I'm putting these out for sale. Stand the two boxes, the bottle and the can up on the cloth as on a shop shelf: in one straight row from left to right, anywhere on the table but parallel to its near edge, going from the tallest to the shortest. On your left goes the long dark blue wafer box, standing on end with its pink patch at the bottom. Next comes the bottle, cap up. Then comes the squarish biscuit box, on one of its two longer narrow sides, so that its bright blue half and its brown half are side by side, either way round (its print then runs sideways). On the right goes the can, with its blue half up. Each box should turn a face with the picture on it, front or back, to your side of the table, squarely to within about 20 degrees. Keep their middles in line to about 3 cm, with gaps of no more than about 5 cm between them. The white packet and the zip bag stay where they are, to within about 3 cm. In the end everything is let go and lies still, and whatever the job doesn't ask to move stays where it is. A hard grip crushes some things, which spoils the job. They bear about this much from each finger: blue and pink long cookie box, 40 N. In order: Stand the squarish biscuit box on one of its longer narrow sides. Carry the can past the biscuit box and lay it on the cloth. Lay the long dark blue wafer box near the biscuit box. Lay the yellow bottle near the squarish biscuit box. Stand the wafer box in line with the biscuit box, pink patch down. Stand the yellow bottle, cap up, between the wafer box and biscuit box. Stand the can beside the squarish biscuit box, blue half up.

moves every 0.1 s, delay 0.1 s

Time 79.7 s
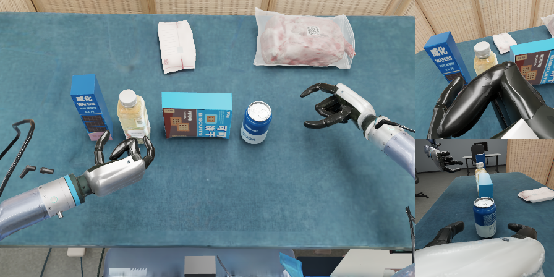C562 R558682364403525503504507600073e599629264 L459671339494535594598520498068e416605306

done
